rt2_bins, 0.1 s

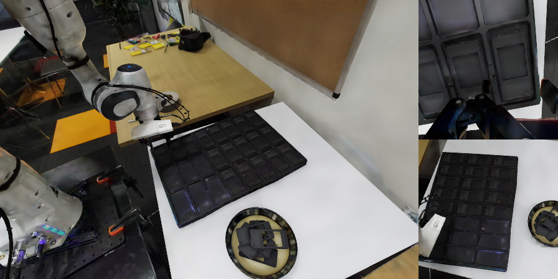R 380 126 97, 0 1 -100, -96 29 0, 63. Camera 304 -496 696, 31 63 -71, 85 -52 -10

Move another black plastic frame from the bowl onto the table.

0 147 109 127 129 129 103 71
